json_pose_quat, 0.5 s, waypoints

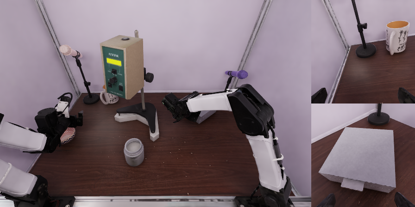R 435 -202 103, 69 -52 -50, -62 -78 -5, 78. L 379 423 142, 97 11 -22, 6 -98 -21, 94. Camera -166 -3 641, 77 0 -63, 0 -100 0
{"right": {"position": [0.435, -0.202, 0.103], "rotation": [0.146, 0.812, -0.297, 0.480], "gripper": 0.078}, "left": {"position": [0.379, 0.423, 0.142], "rotation": [0.103, -0.778, 0.042, -0.618], "gripper": 0.094}}

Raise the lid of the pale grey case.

{"right": {"position": [0.443, -0.162, 0.093], "rotation": [0.156, 0.822, -0.336, 0.434]}}
